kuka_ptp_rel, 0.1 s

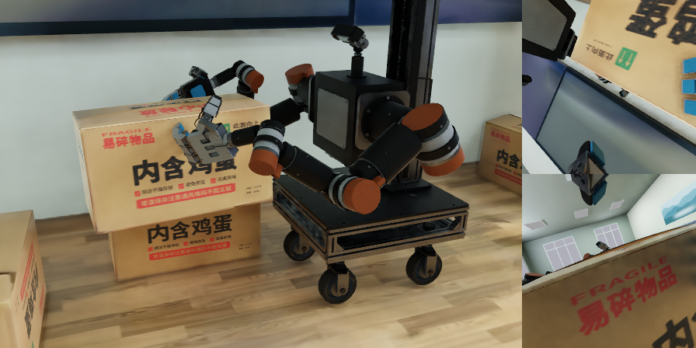R joints 159 -90 67 106 13 -100 -63, 518 -281 744, -11 99 13, -56 -17 81, 142, tips -101 -34 150, -171 -210 119, -143 -230 115, -112 -247 115. L joints -147 -81 -83 69 -62 -71 108, 567 126 746, -57 -74 36, 29 -59 -75, 141, tips -104 36 147, -154 201 130, -123 215 130, -94 233 128. Camera 938 1619 1111, -32 -88 -34, -94 34 0

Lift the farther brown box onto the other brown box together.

R: PTP_REL {A1 -0.10, A2 0.38, A3 0.41, A4 0.11, A5 0.36, A6 0.08, A7 -0.35}
L: PTP_REL {A1 -0.14, A2 -0.41, A3 0.12, A4 -0.42, A5 0.25, A6 0.30, A7 0.07}
L: GRIP(144.5)
